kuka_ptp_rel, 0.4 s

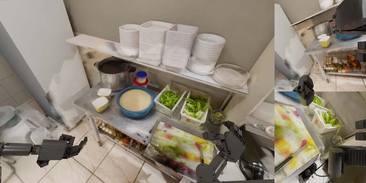R joints -107 91 -131 86 70 97 133, 423 -457 235, 72 15 -68, -16 99 5, 123, tips -60 -29 152, -102 -168 146, -79 -190 142, -6 -90 64. L joints -89 -73 -125 74 -69 -108 4, 437 390 193, 80 33 -50, 32 -94 -11, 129, tips -62 47 147, -95 192 126, -74 219 119, -11 105 32. Torso joints 353. Base. Head 0 43. Camera 54 -2 898, 75 -3 -67, -4 -100 0

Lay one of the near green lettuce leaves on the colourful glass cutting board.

R: GRIP(123.0)
SET_base({forward 19.7, left -3.7, turn_left 1.80})
